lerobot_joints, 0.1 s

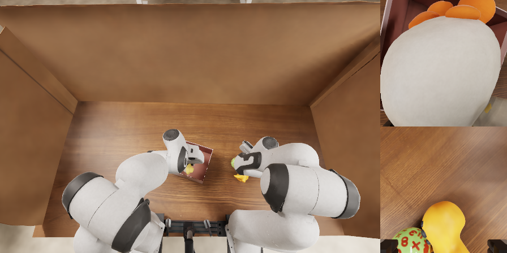R joints -13 4 1 -166 -2 170 83, 333 -313 115, 0 0 -100, -74 -68 0, 78. L joints -22 -5 -10 -160 -33 148 46, 296 49 170, -18 -20 -96, -3 -98 21, 53. Camera 25 13 1223, 42 2 -91, 2 -100 -1
{"right_j1.pos": -13.0, "right_j2.pos": 4.3, "right_j3.pos": 1.2, "right_j4.pos": -166.1, "right_j5.pos": -2.0, "right_j6.pos": 170.2, "right_j7.pos": 82.9, "right_grip.pos": 100, "left_j1.pos": -21.6, "left_j2.pos": -5.0, "left_j3.pos": -10.3, "left_j4.pos": -160.3, "left_j5.pos": -32.7, "left_j6.pos": 148.4, "left_j7.pos": 45.8, "left_grip.pos": 67}

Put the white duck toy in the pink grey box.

{"right_j1.pos": -13.0, "right_j2.pos": 4.3, "right_j3.pos": 1.2, "right_j4.pos": -166.1, "right_j5.pos": -2.0, "right_j6.pos": 170.2, "right_j7.pos": 82.9, "right_grip.pos": 100, "left_j1.pos": -23.6, "left_j2.pos": -1.3, "left_j3.pos": -11.4, "left_j4.pos": -156.5, "left_j5.pos": -35.4, "left_j6.pos": 148.5, "left_j7.pos": 52.9, "left_grip.pos": 15}
